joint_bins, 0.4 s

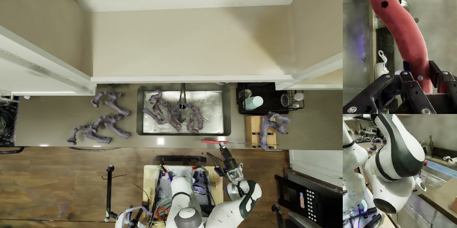R joints -58 -14 -18 -158 79 87 -54, 338 -214 157, 90 43 0, 1 -1 100, 31. Camera 420 54 1150, 9 6 -99, 5 -100 -6

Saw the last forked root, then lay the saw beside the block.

125 159 123 162 128 115 133 0
